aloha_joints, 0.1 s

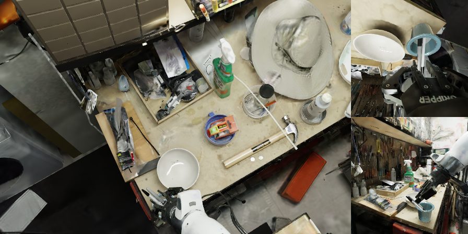R joints 64 -10 -41 -170 17 206 -20, 444 156 95, 60 23 -76, -37 93 -1, 34. Camera 328 157 1273, 26 -15 -95, -49 -87 0
[1.124, -0.169, -0.721, -2.971, 0.295, 3.596, -0.350, 0.38]

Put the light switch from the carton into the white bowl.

[0.734, -0.333, -0.231, -2.954, 0.794, 3.396, -0.696, 0.61]
